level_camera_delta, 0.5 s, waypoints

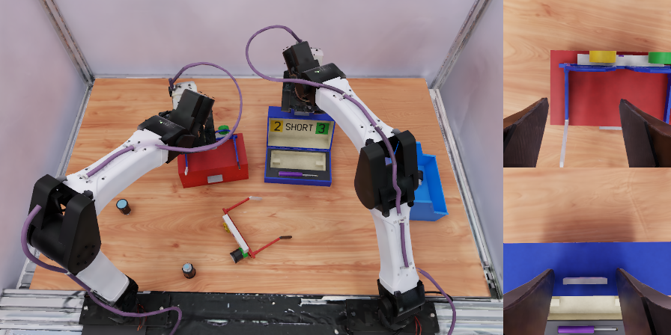R 122 802 687, 5 79 61, 100 0 -9, 62. L -166 785 568, -13 70 70, 99 1 16, 69. Camera 942, -2 85 53, 100 2 0

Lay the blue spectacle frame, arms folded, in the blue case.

R497466483503499499501 L500500500500500500499
